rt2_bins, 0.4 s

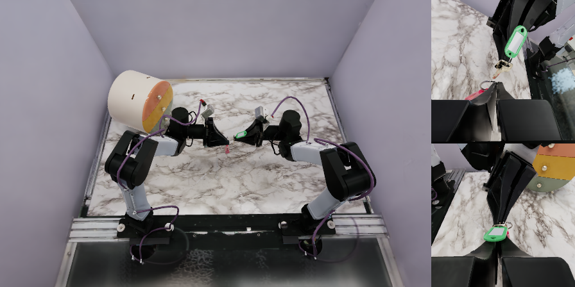R 292 -47 189, 5 100 -1, 100 -5 -2, 2. L 295 -2 164, -2 -100 -5, -86 -1 51, 4. Camera -173 44 954, 50 -1 -87, -2 -100 0

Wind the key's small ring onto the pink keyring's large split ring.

0 128 128 128 128 128 128 255 128 128 128 128 128 129 255
